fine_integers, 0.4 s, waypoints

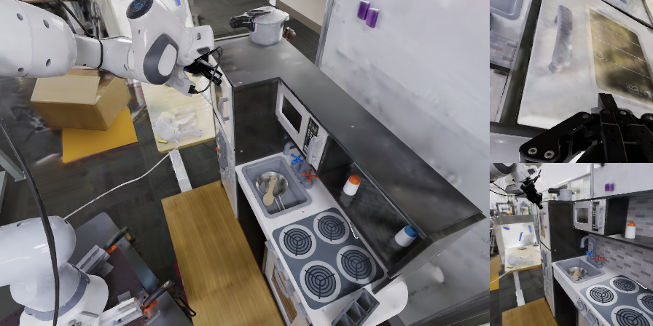R 672 142 334, 59 5 -80, -6 100 1, 2. Camera 189 -473 816, 46 47 -75, 71 -70 0
67206,14210,33444,-634,25021,418,153

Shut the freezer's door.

68373,13990,33843,-479,24785,165,106
